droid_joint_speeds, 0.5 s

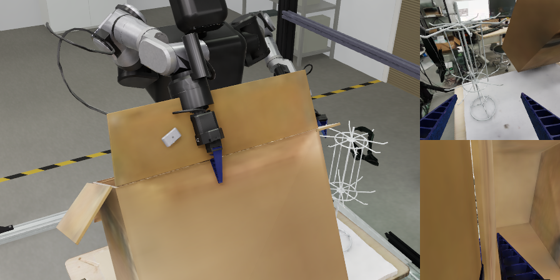R joints 39 -162 -45 -62 -136 53 15, 601 -255 574, 55 -3 -83, -83 -2 -55, 20. L joints 64 46 11 -136 9 -17 62, 249 313 348, 93 -27 -24, -29 -96 -2, 103. Camera 1421 -718 1223, -76 41 -50, 48 88 0

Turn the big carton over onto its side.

[-0.27, 0.68, 0.11, -0.49, 0.26, -0.08, -0.18, 0.80, 0.00, 0.00, 0.00, 0.00, 0.00, 0.00, 0.00, 0.00]
